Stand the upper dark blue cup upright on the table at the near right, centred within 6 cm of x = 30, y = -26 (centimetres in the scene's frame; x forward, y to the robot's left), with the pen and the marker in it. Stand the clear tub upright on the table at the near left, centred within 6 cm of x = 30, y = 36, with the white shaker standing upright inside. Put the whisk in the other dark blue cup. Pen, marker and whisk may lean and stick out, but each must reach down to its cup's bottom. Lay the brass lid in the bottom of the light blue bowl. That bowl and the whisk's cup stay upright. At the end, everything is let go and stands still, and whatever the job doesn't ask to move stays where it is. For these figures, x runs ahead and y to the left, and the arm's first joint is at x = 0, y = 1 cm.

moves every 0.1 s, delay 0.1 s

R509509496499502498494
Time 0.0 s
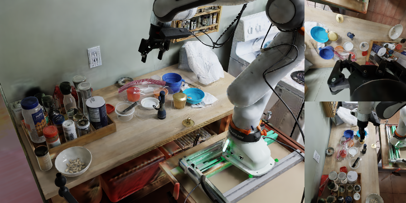C536 R500654533479598494423480439088e602562460

R519518492497504496494
R528527488496506495489
R534530486496508494494
R537530486496509494489
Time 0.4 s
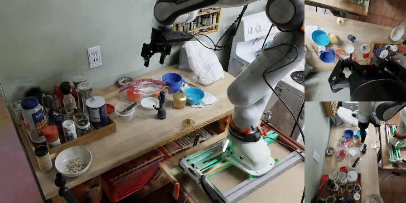C536 R505661531483598491421481442076e602562460

R538528486497509494494
R538526486498509494489
R538526486498509494494
R538526486499509494489
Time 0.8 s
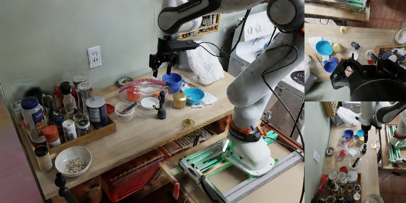C536 R514671526489599487416484449064e603562459

R539527487499509493494
R538527487500509493489
R538527488500509493495
R538528489501509493489
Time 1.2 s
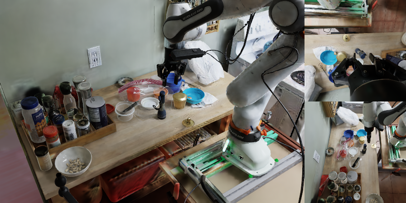C536 R524679522495598483411487456052e604562457

R538528489501509493494
R538528490501509493488
R538528490501509492493
R528519494502507494495
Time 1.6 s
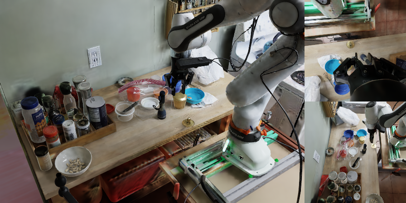C536 R534689517500598479408492463040e604563456

R526517495503506495494
R523515496503505495494
R523515496503505495494
R519511498503504496500
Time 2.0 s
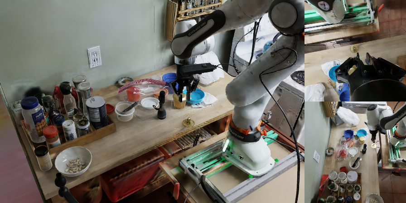C536 R540694514504597478406496467034e604563456

R515511501503504497500
R511511503503503498500
R509512503503502498500
R508512503503502498500
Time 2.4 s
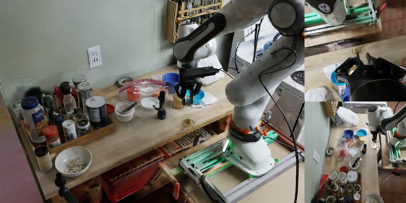C536 R542697514504597478405497469034e604563456

R507512503503502498500
R506512503502502498500
R506512503502502498500
R505511503502502498500
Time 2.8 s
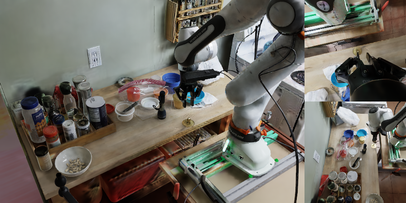C536 R543700513505598479405498469034e603562457

R504508503502502498500
R504505503502502498500
R503503503
R503502503
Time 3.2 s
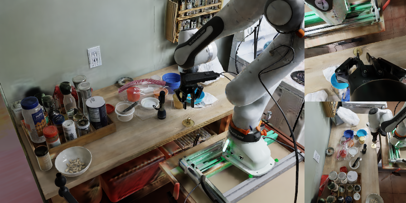C536 R544702513505598479405499469034e601562458

R503502504
R503501503
R503501502
R502501501
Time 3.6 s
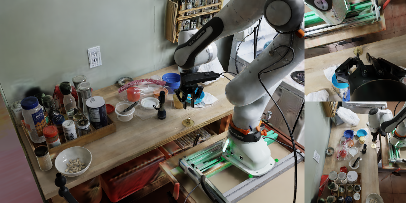C536 R544702514506598480404500471034e601562458

hold
hold
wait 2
R501509500500493500500
R502519500500487500500
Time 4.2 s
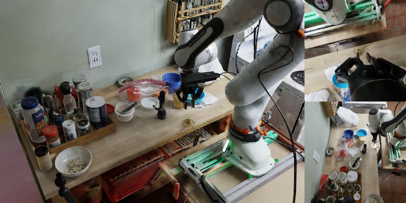C536 R545702514507598481404501470034e600562459

R503527498499481500500
R502533497498478501500
R501534496498479501500
R499533496497482500500
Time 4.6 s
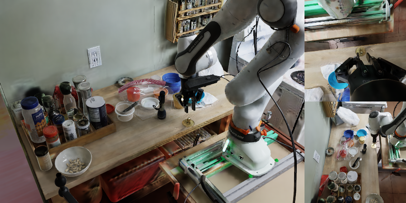C536 R546710515510598484411501455034e595561464

R498529496497485500500
R497520496497489500500
R496516497498492501500
R495513498498494501500
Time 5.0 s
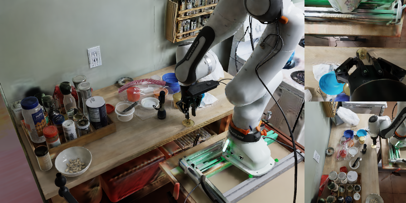C536 R547717514512598484416501446034e589561472

R494512499499496501500
R495511499499496501500
R495511499499497501500
R496511499498497501500
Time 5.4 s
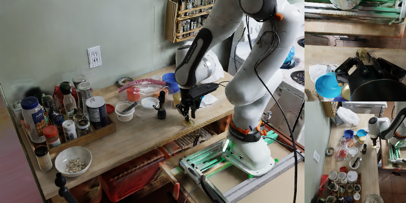C536 R547720514512598484417501445034e586561476

R496511499498497500500
R496508499498497500500
R495505500499497500500
R495503501
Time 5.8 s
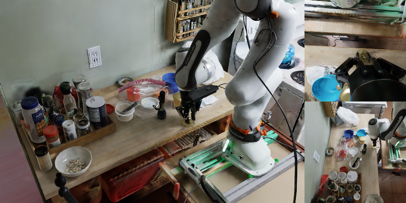C536 R547723513512598484417501444034e584561479

R494501502
R494500501
R495500501
R495500501
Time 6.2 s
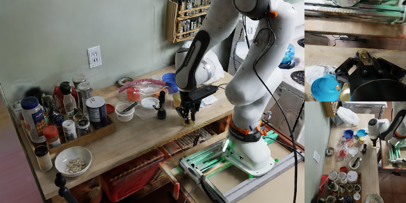C536 R547723514512598484418501443034e583561480

R497500500
hold
hold
hold
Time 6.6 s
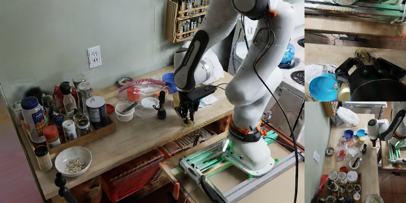C536 R546723514512598484418501442034e583562480

hold
hold
hold
hold
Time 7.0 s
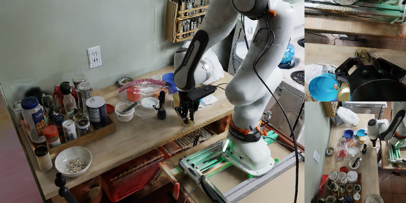C536 R546723514512598484418501442034e583562480

R501499499499500500467
R501499499499500500467
R500499499499500500469
R499499500500501500479
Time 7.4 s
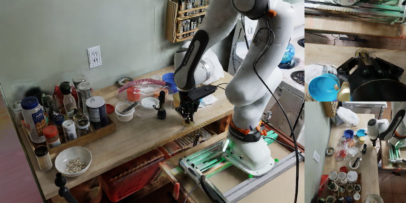C536 R546723514513598483419500442013e583562481

R499500500500501501488
R500500499500501500488
R500500499500501500488
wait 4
R500484502
R501467504
